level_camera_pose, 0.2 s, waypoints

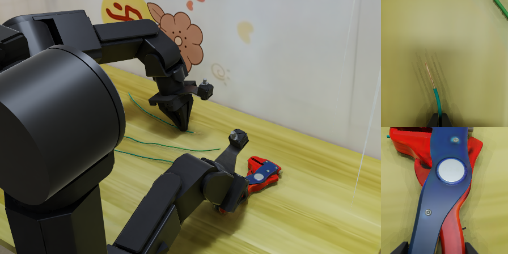R 87 717 805, 47 69 54, 75 0 -66, 37. L -17 723 1035, 26 95 -18, -55 -1 -83, 2. Camera 736, 0 57 82, 100 0 0
R522679451547569554575500434037 L496681509526595482445499417002

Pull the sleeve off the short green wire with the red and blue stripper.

R522680451547570554576500435000 L496681508526595483445500416000
